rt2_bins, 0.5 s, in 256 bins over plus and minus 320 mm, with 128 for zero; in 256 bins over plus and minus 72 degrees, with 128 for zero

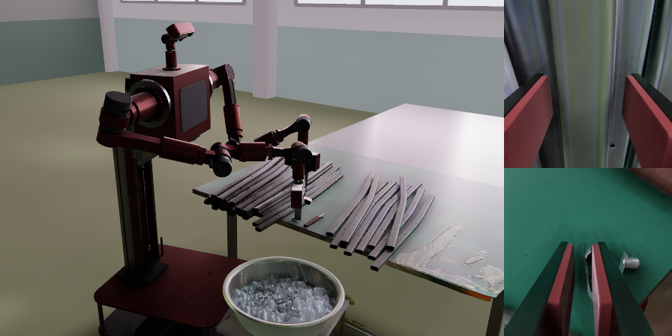R 517 44 16, 3 2 -100, 17 -98 -1, 10. L 452 340 50, 0 0 -100, 96 -27 0, 38. Camera 944 -1676 868, -32 88 -34, 94 34 0

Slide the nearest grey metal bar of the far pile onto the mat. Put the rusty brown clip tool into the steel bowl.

0 134 127 143 133 121 154 117 156 131 142 127 123 133 150
